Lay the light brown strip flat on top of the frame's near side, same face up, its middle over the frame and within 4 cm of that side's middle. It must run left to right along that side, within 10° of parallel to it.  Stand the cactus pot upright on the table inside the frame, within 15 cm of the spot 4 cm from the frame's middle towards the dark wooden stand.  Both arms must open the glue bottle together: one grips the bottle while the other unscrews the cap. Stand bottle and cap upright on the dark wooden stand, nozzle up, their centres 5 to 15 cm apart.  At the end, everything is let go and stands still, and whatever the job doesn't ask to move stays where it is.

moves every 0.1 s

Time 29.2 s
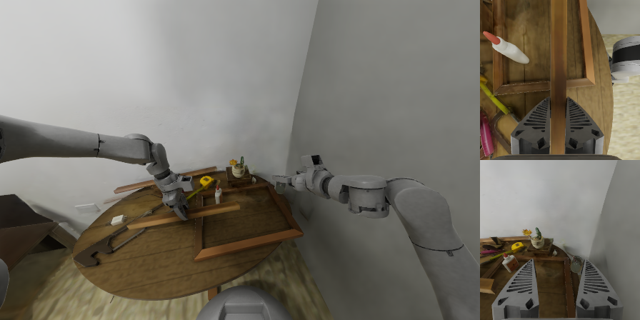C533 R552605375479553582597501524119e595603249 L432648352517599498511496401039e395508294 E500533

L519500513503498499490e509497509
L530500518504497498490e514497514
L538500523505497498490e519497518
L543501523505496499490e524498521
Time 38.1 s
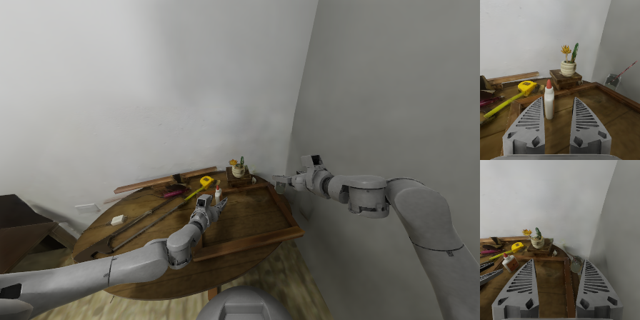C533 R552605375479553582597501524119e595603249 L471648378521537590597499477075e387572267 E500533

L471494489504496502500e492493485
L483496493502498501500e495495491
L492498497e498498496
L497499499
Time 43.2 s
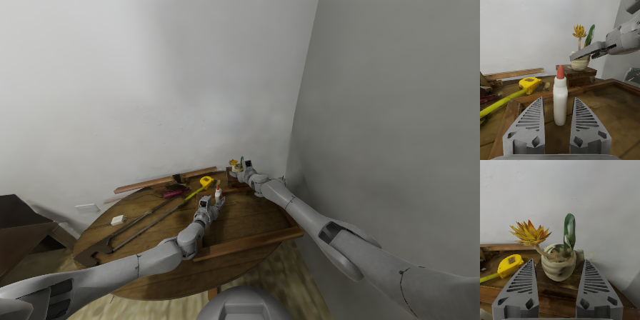C533 R497643434471544585595501531119e559598284 L465664393517533593598502481075e397584271 E500533

R496502509 L504507512
R496502508 L504507511
R497502507 L504505509
R497502507 L504504507
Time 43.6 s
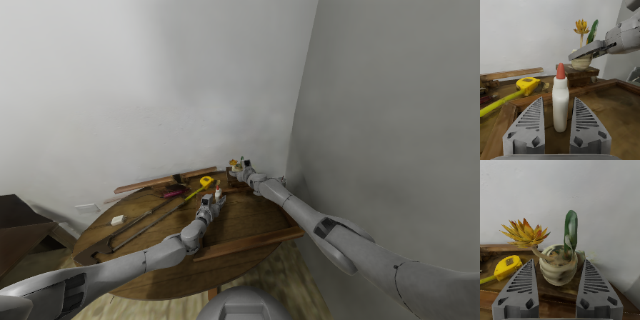C533 R496644437471544585595501531119e556597286 L466666398517533593598502482075e400585273 E500533

R498500504500500500492 L503503504499500500492
R498499501500500500492 L502502501499500500492
R499500500500500500484 L501502499499500500484
R499500500500500500484 L501502499500500500484
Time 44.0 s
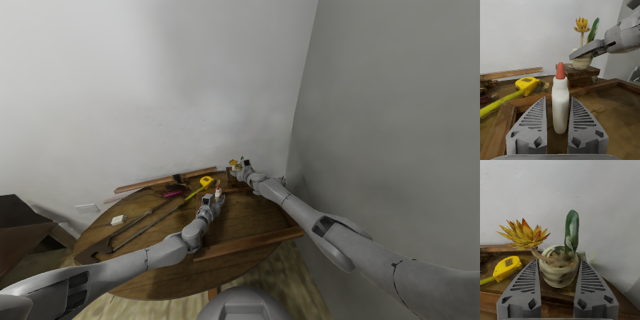C533 R495644437471544585595501531100e556596287 L466666398517534593598502482056e401585274 E500533

R500500500500500500484 L502501499500500500484
R500499500500500500484 L502500499500500500484
R500499500500500500492 L501500500500500500484
R500500500500500500492 L501500500500501500484
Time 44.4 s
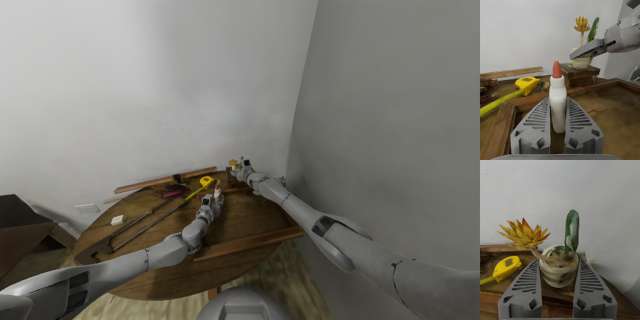C533 R495644437471544585595501531096e556596287 L466667398516534593598502482039e401586274 E500533

R500500500500500500492 L501500500500501500484
L500500500500500500484
L500500500500500500492
L500500500500500500492
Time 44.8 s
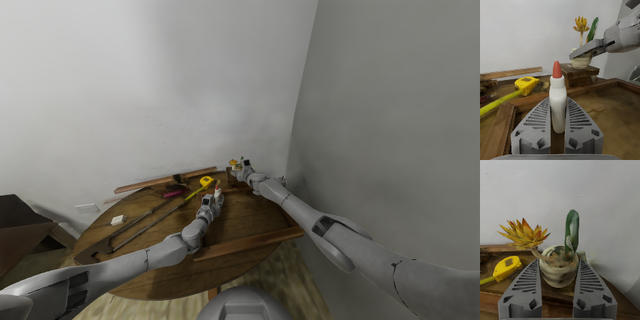C533 R495644437471544585595501531096e556596287 L466667398517534593598502481038e401585274 E500533

R500499500 L500499500500500500492
hold
R500493500 L500493500
R500487500 L500487500
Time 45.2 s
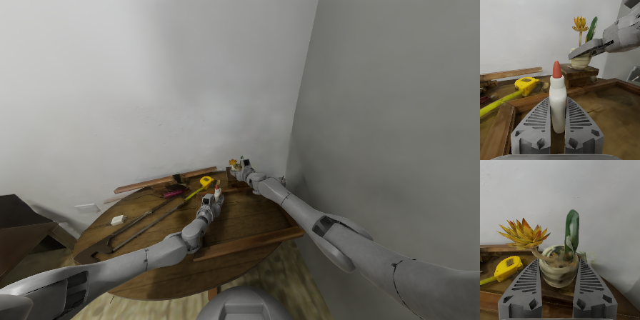C533 R495643437471544585595501532096e556596287 L467666398517534593598502481038e400585274 E500533

R502484501 L499484501
R502487501 L498486502
R502489497 L499488501
R502490492 L499487501
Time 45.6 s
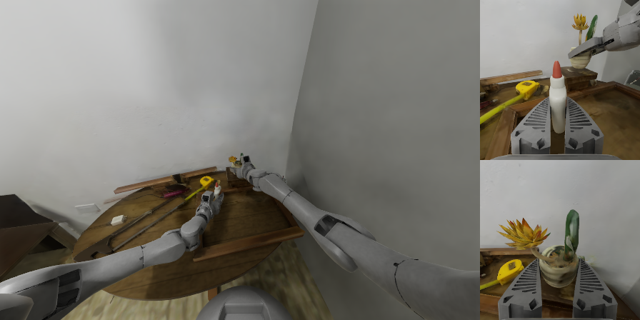C533 R495637436471544585595500532096e557596287 L467661398517534592598502481038e398582273 E500533

R502492488 L499486502
R502494487 L498486502
R502494488 L499486501
R502495489 L499487501
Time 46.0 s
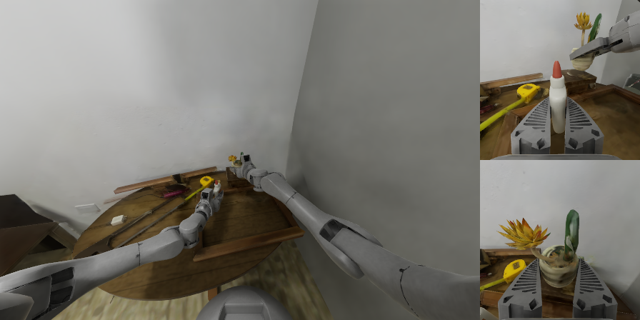C533 R495633432471544585595500532096e560598285 L467656398517534593598502481038e396580273 E500533

R502499493 L499492501
R502502497 L498496501
R502502499 L499498501
R502502500 L499498501
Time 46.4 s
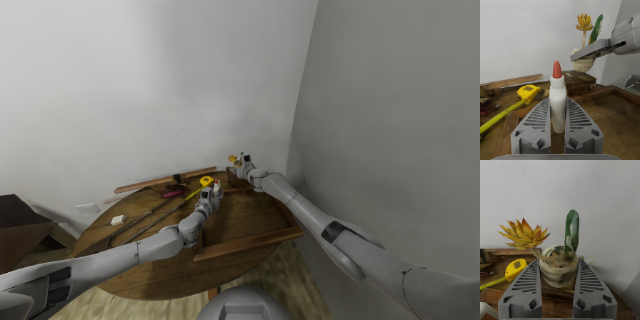C533 R495633431471544585595501532096e560599284 L467655398517534593598502481038e395579273 E500533

L499498501
L499498501
hold
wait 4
R502501497501500500490e505502496
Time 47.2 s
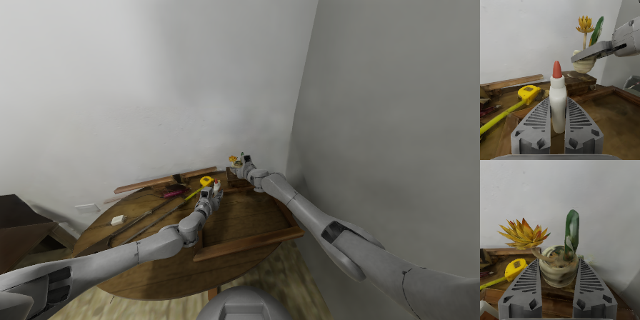C533 R495633431471544585595501531096e560599284 L466654398517534593598502481038e395579273 E500533

R509507487503500499490e518507487
R515517471505500498490e535512475
R521529453505500497490e549513464
R524539437e557509457
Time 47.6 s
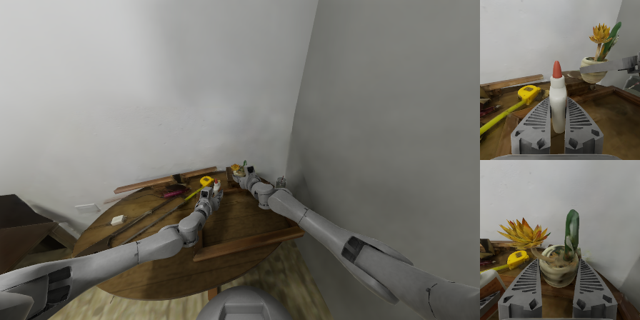C533 R500639420472540587595497532096e573603275 L466654398517534593598502481038e395579273 E500533

R525545426499500500490e558502454
R525544424496500502490e554496456
R522537433495500502490e543492463
R515523456497500501490e527493477
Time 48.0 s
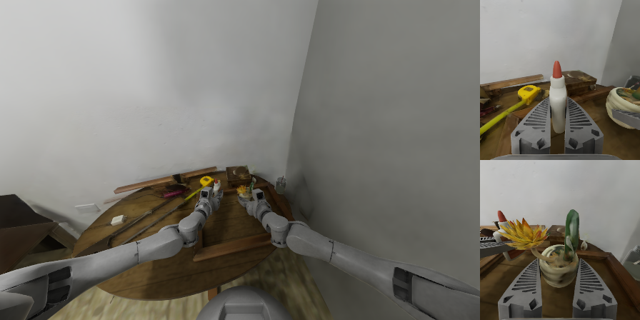C533 R508656391471543585595500532096e593602258 L466654398517534593598502481038e395579273 E500533

R507509481e511496490
R502501496
hold
R499499499
hold
R499499499
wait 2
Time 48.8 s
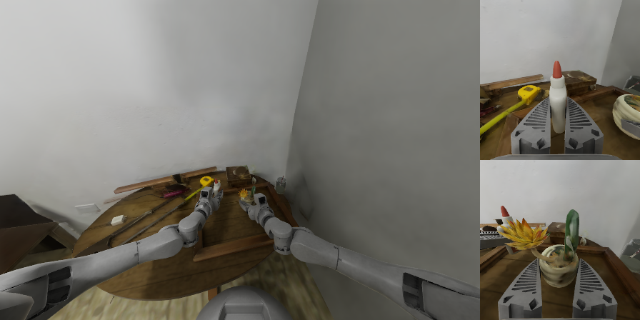C533 R510659386471544585595501532096e596601256 L466654398517534593598502481038e395579273 E500533

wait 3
R500502501
R500505501
R499507500
R498506499
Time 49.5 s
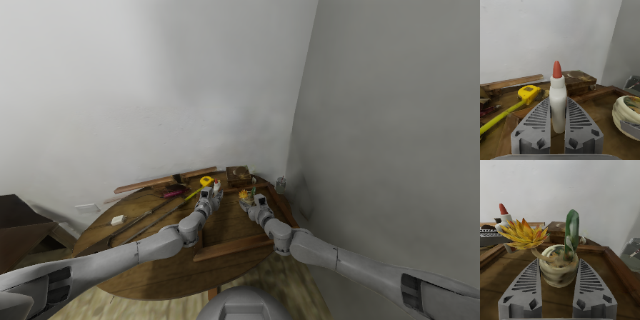C533 R510660386471544585595500532096e596601255 L466654398517534593598502481038e395579273 E500533

R499506500
R499505500
R498505500
R498504500
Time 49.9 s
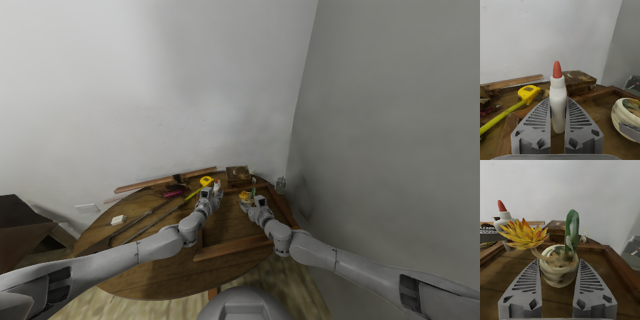C533 R510663386471544585595501532096e595602255 L466654398517534593598502481038e395579273 E500533

R498504500
R498504500
R498503499
R499503499
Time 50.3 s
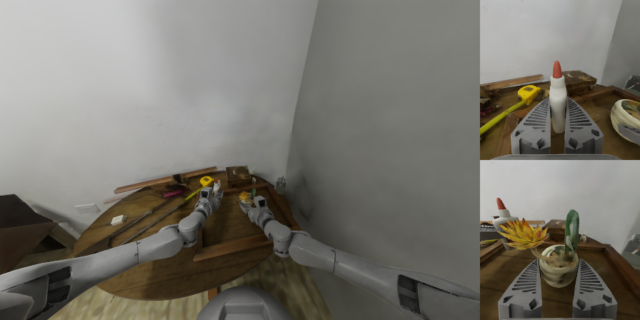C533 R510664386471544585595501531096e595602255 L466654398517534593598502481038e395579273 E500533

R498503500
R498503500
R498502500
R499502500
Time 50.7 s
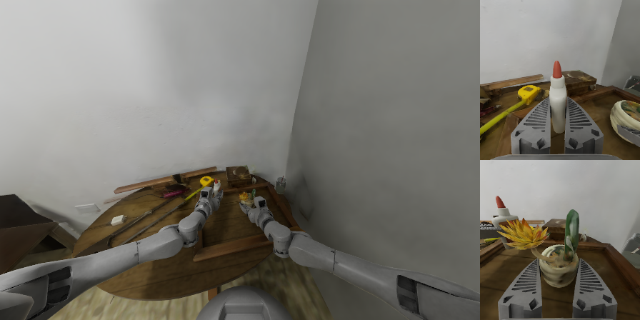C533 R510665386471544585595501531096e594602255 L466654398517534593598502481038e395579273 E500533

R498503500
R498503500
R498503499
R498503500499500500490
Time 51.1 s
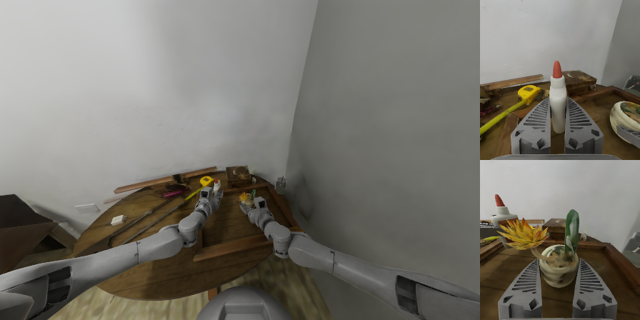C533 R510666386471544585595501531096e594602255 L466654398517534593598502481038e395579273 E500533

R498503500
R499502500
hold
hold
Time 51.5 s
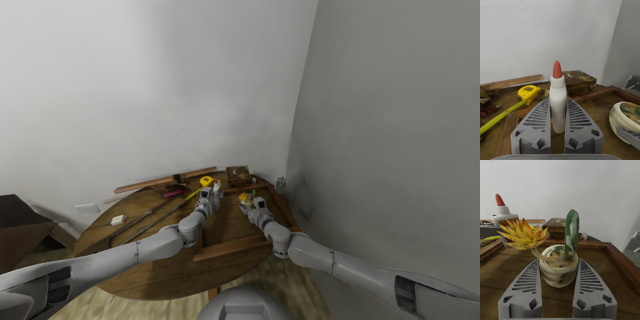C533 R510666386471544585595501532096e594603255 L466654398517534593598502481038e395579273 E500533

hold
hold
hold
hold
hold
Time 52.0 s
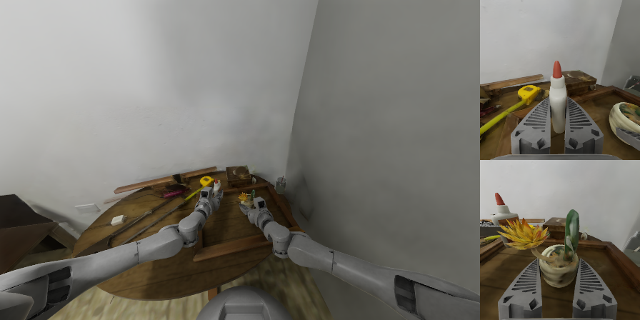C533 R510666386471545585595501532096e593603255 L466654398517534593598502481038e395579273 E500533

R500500500500501500525 L506498500500501500490
R500500500501501500525 L512496500500503500490
R501500500500500500516 L515493500500504500490
L516493500500505500490
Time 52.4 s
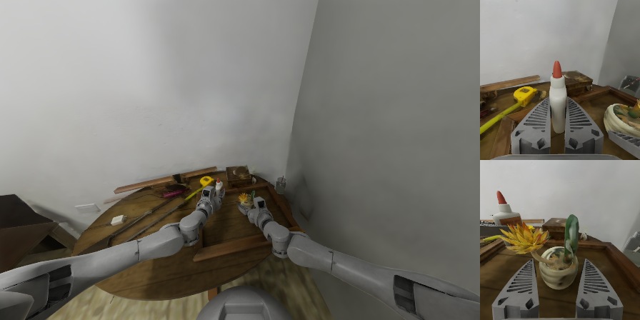C533 R510666386472544585595501531119e593603255 L470653398520534592597502478037e395579274 E500533

L511495500500503500490
R501499493 L508497500500502500490
R503496488 L508497500
R506497486 L510496500500503499490
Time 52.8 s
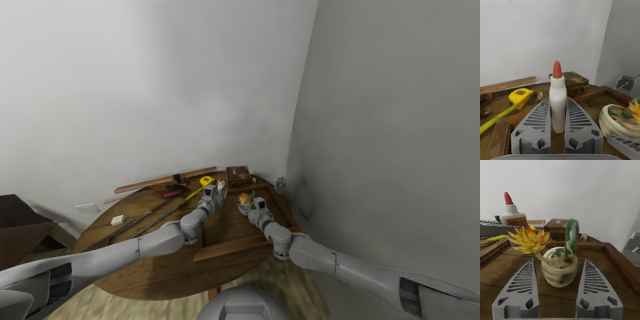C533 R510664384471544585595501531119e595602254 L473652398522534591597502475037e395578275 E500533

R507497486 L510496500
R506497486 L509497500500502500490
R506497486 L509497499500503500490
R506496485 L510496499
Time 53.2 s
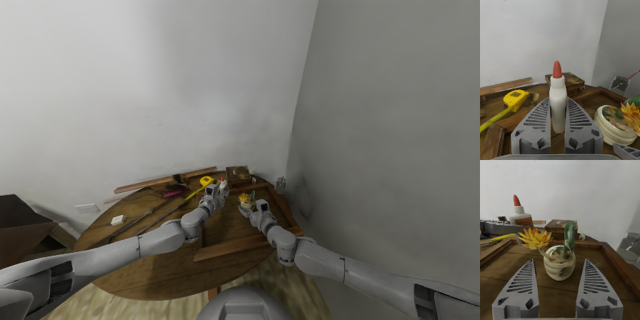C533 R512662379471544585595501531119e599600251 L477650398526534590596501472037e395578275 E500533

R506497486 L509496500500502500490
R506497487 L509496500
R506496487 L509496500500503500490
R506495486 L510497499500503500490
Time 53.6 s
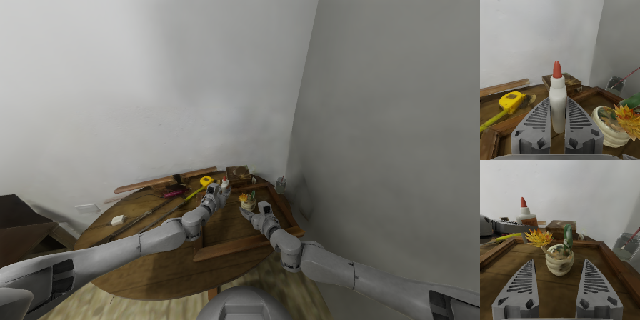C533 R513659374471544585595501531119e603598248 L479649398528534590595502469037e395577276 E500533

R506495486 L509497499
R506495486 L510497499500503500490
R506495486 L509496500500503500490
R506495486 L509496500
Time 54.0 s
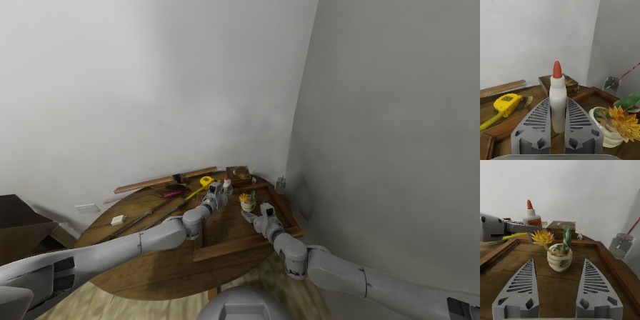C533 R515656369471544585595501531119e606596245 L482648398531534589594502467037e395577277 E500533

R506495488 L509496500500502500490
R504492492500500500492 L509496500500503500490
R503488495500500500492 L509496499
R503487495 L509497499500502500490
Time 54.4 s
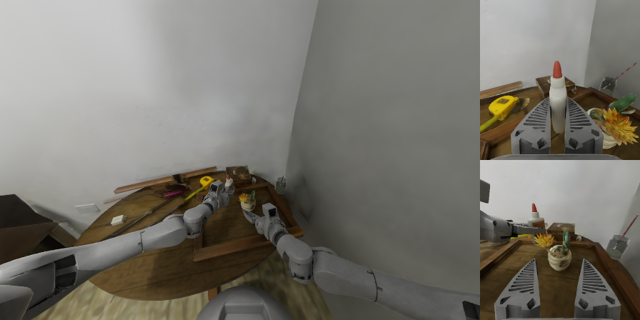C533 R516652366471544585595501532110e609594244 L485647398533534588593502464037e395576277 E500533

R503487495e503497494 L510497499500503500490
R503488495e503498493 L510496500501503500490
R500492491 L510496500501503500490
R501490493 L509496500
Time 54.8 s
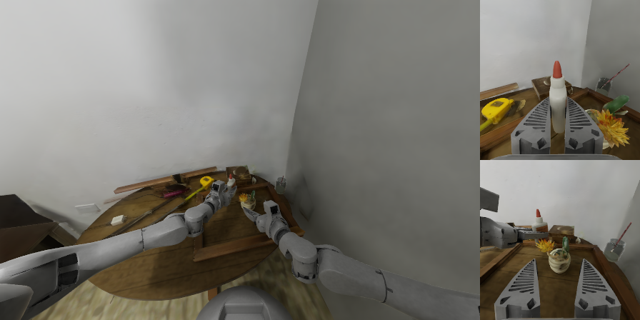C533 R517646364471544585595501532110e611592242 L488646398536534587592502461037e395576278 E500533

R502489496 L507497500500502500490
R502489497500500500492 L505495500
R502488497500501500492 L504492500
R502488497500501500484 L502490500
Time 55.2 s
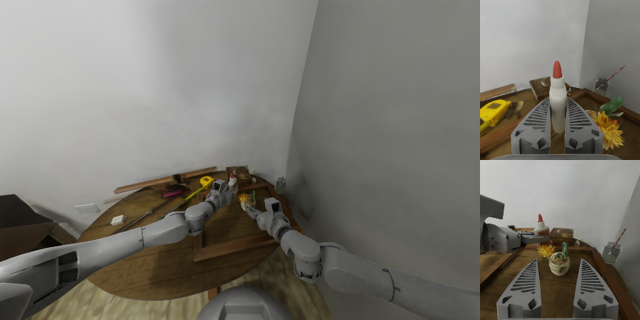C533 R517642364472544585595501531101e612591243 L490644397538534586591501460037e395576278 E500533

R501487497499500500484 L500489501
R502487497499500499484 L500490501
R502485499500500499484e500500496 L500490502
R501485500500500500484e499502494 L500489502
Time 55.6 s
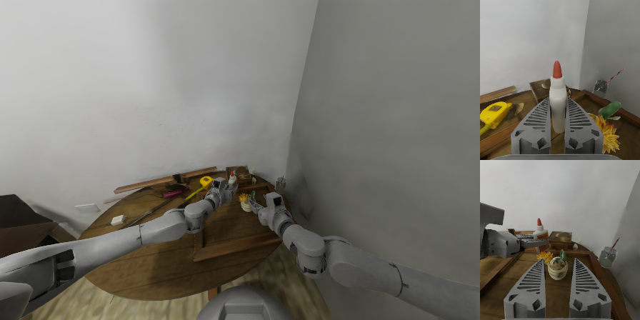C533 R518634364472543586595501530068e613590243 L490641397538534586591501459037e394574279 E500533

R497493493499499500485 L500489501
R498496495499499500491 L500493501
R501500498 L499497501
R501501499 L499498501
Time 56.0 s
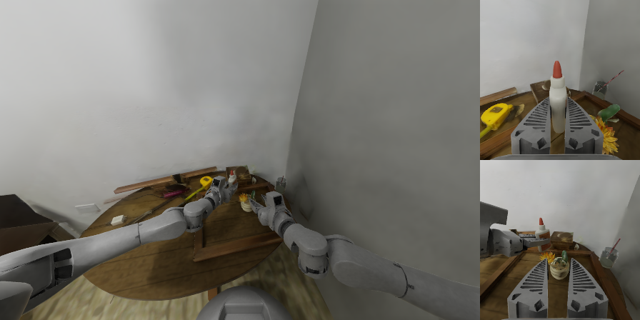C533 R517632363471544585595501531055e613589242 L490639397538534586591502460037e394573279 E500533

L500498501
L501498501
L501498501
L501498501
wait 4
R499500502e499500502
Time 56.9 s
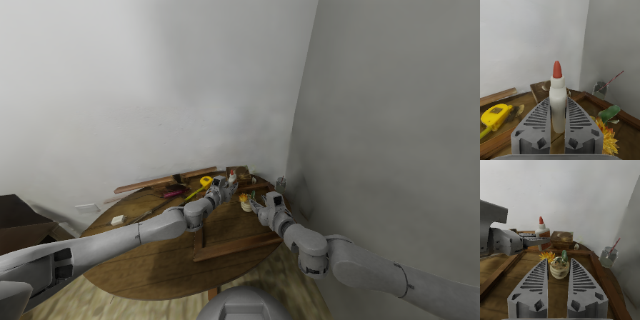C533 R517633363472544585595501531055e613589243 L490638397538534586591502459037e394573279 E500533

R494497508500498500500e498501511
R487494517499496500500e497501523
R481487525498495500500e494500535
R476479531499494500500e493497545
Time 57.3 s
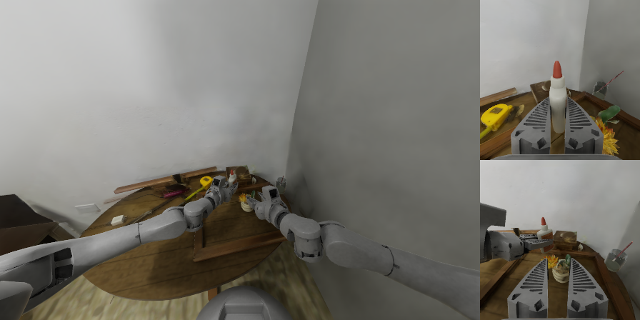C533 R512632368467548581593502536055e612589252 L490638397538534586591502460037e394573279 E500533

R472471533500492499500e493493550
R472465533500491499500e493488552
R471462529500491499500e493483550
R474462524500491498500e493481546
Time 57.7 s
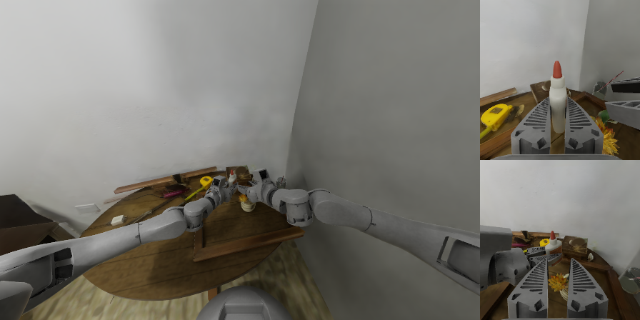C533 R502623377459551576589503546055e610585269 L490638397538534586591502460037e394573279 E500533

R477463519501492498500e494480539
R482471513501494499500e495483529
R489479508501496499500e497488518
R495490504e498494508
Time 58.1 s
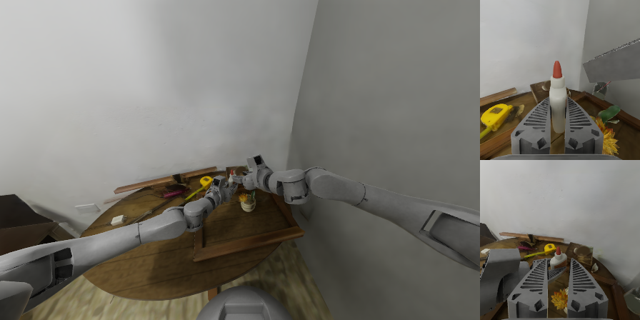C533 R496612382454552572585501553055e608579281 L490638397538534586591502460037e394573279 E500533

R497498501
R498501499
R498500499
R498500499
R498500499
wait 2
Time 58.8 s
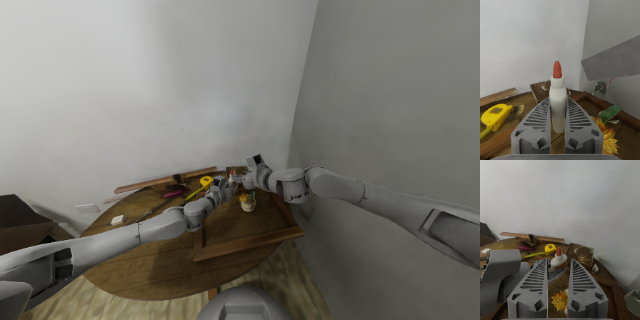C533 R495611382454552572584501554055e608579282 L490638397538534586591502460037e394573279 E500533

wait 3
R497503505 L500500500500500500505
R494506509
R493505512
R493505512
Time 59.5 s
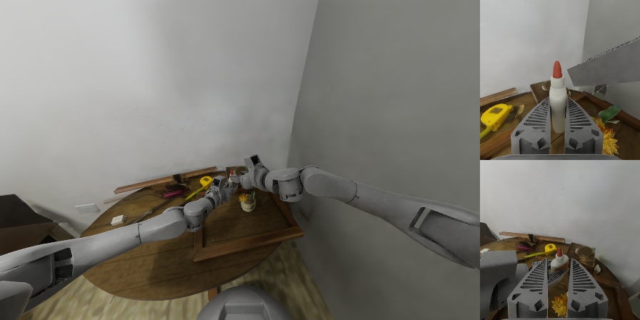C533 R493614385454552572584501554055e605580283 L490638397538534586591502460037e394573279 E500533

R493505512
R494505511
R494504511
R493504512
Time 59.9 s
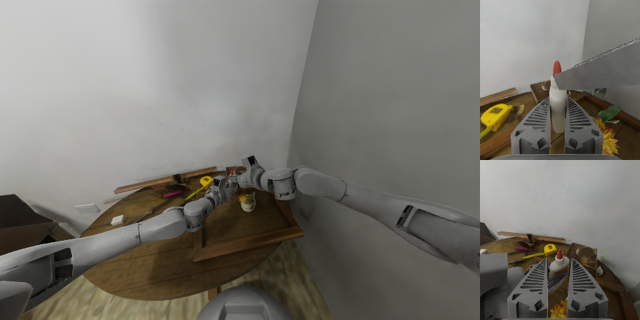C533 R491617389454552572584501554055e602582285 L490638397538534586591502460038e394573279 E500533

R493504512
R493504512
R494504511
R494503510
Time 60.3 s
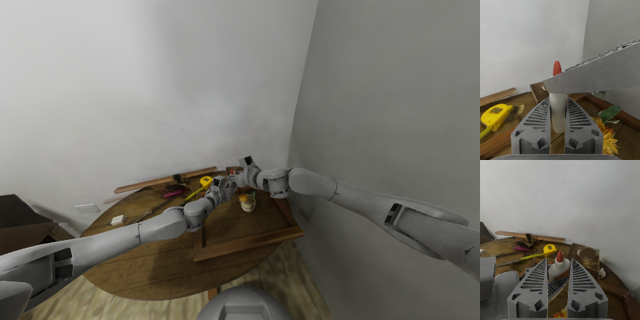C533 R488620393454553571584501554055e598583288 L490638397538534586591502460038e394573279 E500533

R496501509501501501500
R496499508
R496500507
R498499505501500501495
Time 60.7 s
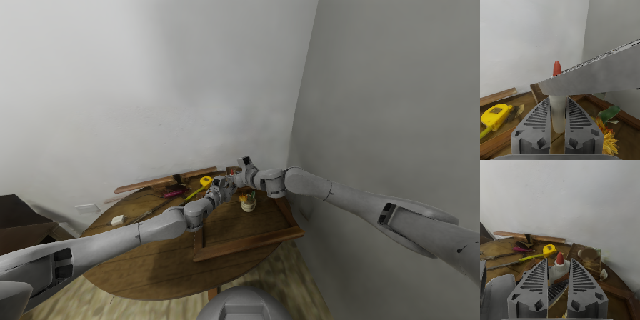C533 R486622395454552571584501554054e596584288 L490638397538534586591502460038e394573279 E500533

R500497504501500501495
R501497503501500500489
R502497503501501500489
R502497503501501500489
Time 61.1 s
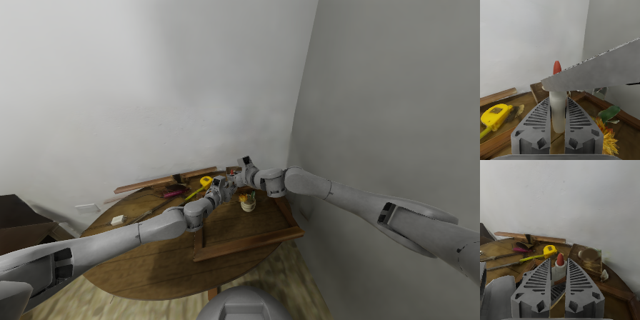C533 R486621395453552571584501554039e596584289 L490638397538534586591502460038e394573279 E500533

R501498503501501500489
R501498502500500500489
R499498500500500501489
R499498500500500501489
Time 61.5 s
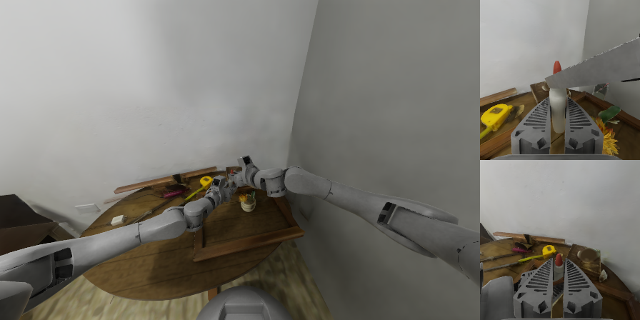C533 R486621396454552572585501553027e596584289 L490638398538534586591502460038e394573279 E500533

R499498500500500501489
R499499500500500500495
R499499500500500500495
R499499499500493500495 L500500499500506500500
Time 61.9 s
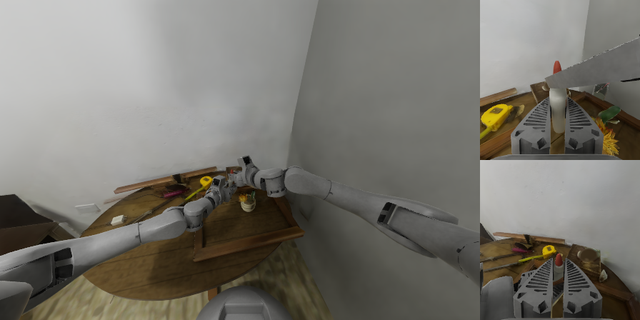C533 R486621396454552572585501553027e596584289 L490638398538534586591502460038e394573279 E500533

R499499499500487500505 L501500499500512500500
R499498499500485500500 L501500499500514500500
R499499499500485500500 L500500499500514500500
R499498499500484500500 L500500499500514500500
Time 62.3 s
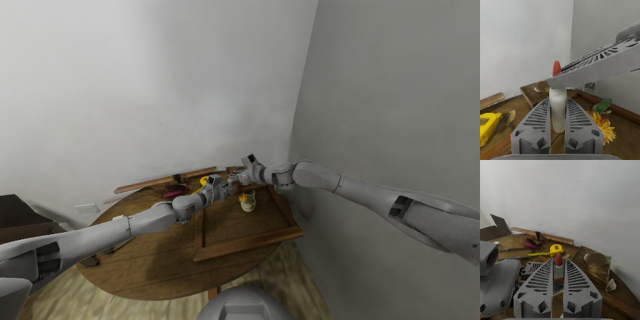C533 R486622395439552560570502571027e602578289 L491639397555534576581501441038e390567279 E500533

R499498500501484500500 L500499500500514500500
R499497500501485500500 L500498500501514500500
R499497500500485500500 L499498500501514501500
R500497501500485500500 L500498501501513501500
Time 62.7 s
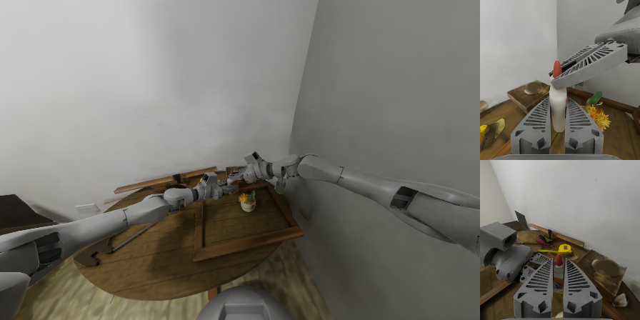C533 R486622394428552546555502584027e603574291 L491639396568534565569501427038e390564281 E500533

R500496502501485500500 L500498502501513500500
R499496502501485500500 L500498502501514500500
R499495502500485500500 L499498502501514500500
R499495503500485500500 L499497503501513500500
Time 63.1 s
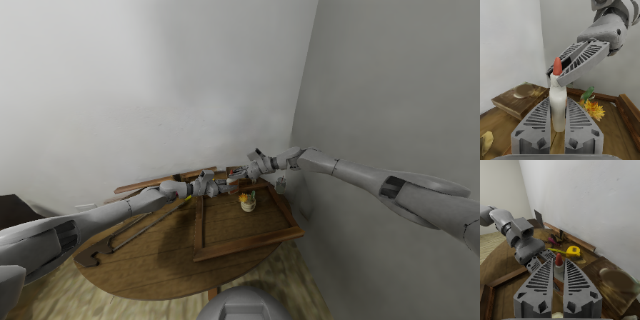C533 R486621393418552526532502595027e598570298 L491639395581534547550500413038e394564287 E500533

R500497503501486500500 L500496503501513500500
R500498503501486500500 L501497503502513500500
R500498502501485500500 L501497503502513500500
R500496503501492499500 L500497504501507500500
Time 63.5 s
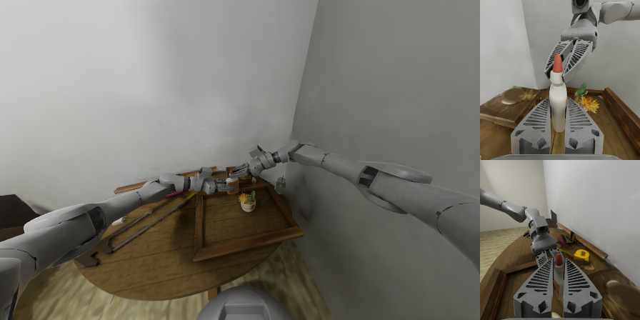C533 R486619393414550510512502599027e588568305 L491639395589534532534501406038e402565295 E500533

R500496504 L500497505
R501498501 L501499502
R502499500
R502499501
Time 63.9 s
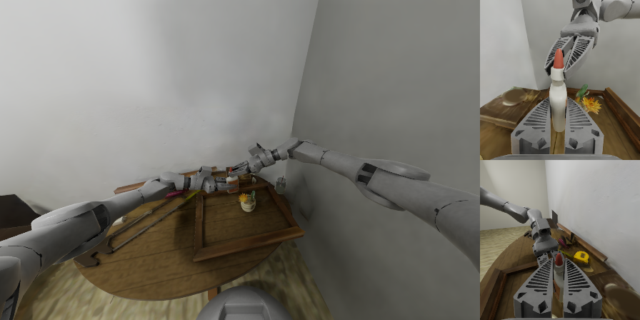C533 R485617394414551509511500599027e587567306 L491639396589534532533501406038e403564297 E500533

R503499501
R503499501
R503499502
R502499502
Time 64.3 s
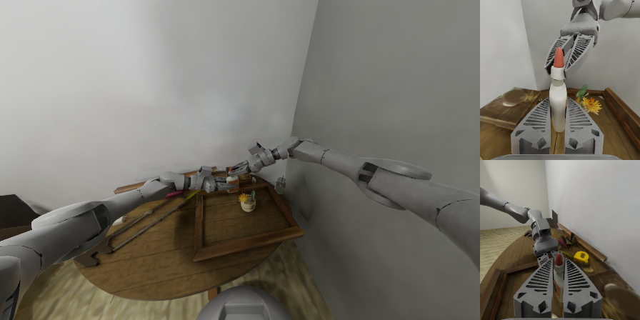C533 R485616393415551509511500599027e588567306 L491638396589534532533501406038e403564297 E500533

R502499502
R503498502
R503498502
R502498502
